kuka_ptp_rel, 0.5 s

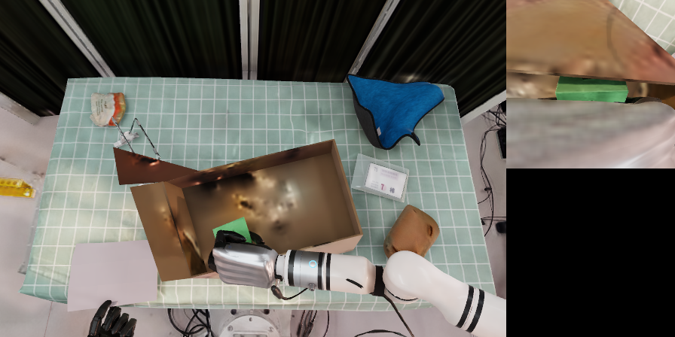R joints 53 -74 41 -102 4 -21 -159, 337 45 194, 39 15 -91, -36 93 0, 60, tips -20 86 133, -31 137 144, -35 81 90, -47 85 70, -64 83 60. L joints 2 -64 3 -116 66 36 -127, 204 337 34, 95 30 -1, 0 -1 -100, 5, tips 28 98 109, 52 108 130, 46 80 79, 61 79 68, 78 78 56. Camera 301 20 844, 28 -1 -96, 3 -100 2

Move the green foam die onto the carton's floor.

R: PTP_REL {A1 2.33, A2 0.50, A3 0.48, A4 1.65, A5 0.31, A6 -0.52, A7 2.03}
R: GRIP(13.8)
L: PTP_REL {A1 -1.15, A2 3.54, A3 -0.43, A4 -2.91, A5 -1.01, A6 -0.64, A7 -0.94}
L: GRIP(0.0)
